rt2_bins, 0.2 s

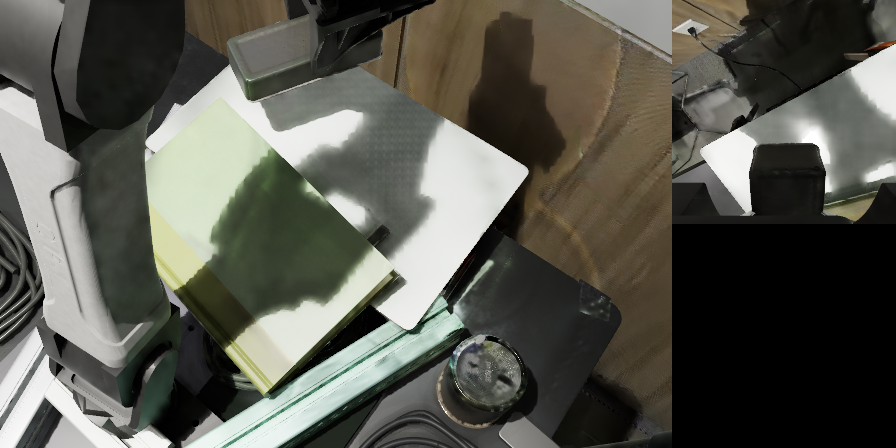R 303 73 130, 3 1 -100, -44 -90 -2, 42. Camera 4 -207 586, 36 29 -89, 64 -77 1

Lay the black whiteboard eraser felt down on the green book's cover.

0 128 128 128 128 128 128 123
